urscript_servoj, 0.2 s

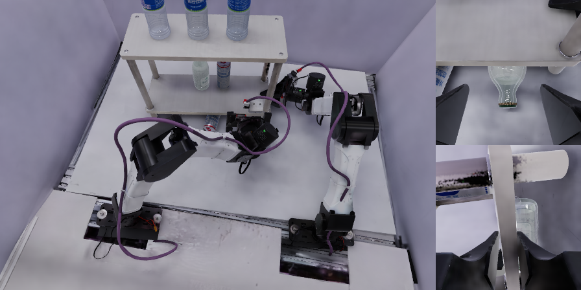R joints 2 136 80 28 -66 66, 485 -119 65, 33 92 -19, -8 -17 -98, 21. L joints -62 120 73 5 -58 -36, 352 -48 70, 94 7 -34, 7 -100 -1, 88. Camera -138 25 828, 46 2 -89, 8 -100 2
servoj([0.0402, 2.3823, 1.4014, 0.4962, -1.1462, 1.1471]) # right
rq_move(195) # right
servoj([-1.0789, 2.0907, 1.2824, 0.0889, -1.0105, -0.6280]) # left
rq_move(0) # left

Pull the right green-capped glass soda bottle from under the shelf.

servoj([0.0396, 2.3471, 1.3973, 0.4944, -1.1437, 1.1776]) # right
rq_move(255) # right
servoj([-1.0789, 2.0907, 1.2825, 0.0889, -1.0092, -0.6280]) # left
